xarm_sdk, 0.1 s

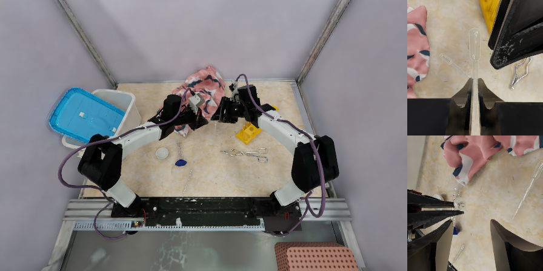R 364 -63 168, 46 67 -59, 23 -73 -64, 44. L 361 -11 153, 39 -84 -38, -85 -49 19, 5. Camera -107 -23 859, 48 3 -87, 0 -100 -3
right.set_servo_cartesian([364.4, -63.5, 168.0, -132.4, -29.5, -10.5])
right.set_gripper_position(420)
left.set_servo_cartesian([361.2, -10.5, 153.3, 154.1, -64.9, -36.6])
left.set_gripper_position(50)

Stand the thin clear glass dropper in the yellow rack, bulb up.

right.set_servo_cartesian([374.8, -49.7, 175.9, -130.0, -30.6, -11.1])
right.set_gripper_position(423)
left.set_servo_cartesian([362.0, -10.6, 148.5, 154.5, -64.0, -36.7])
left.set_gripper_position(0)
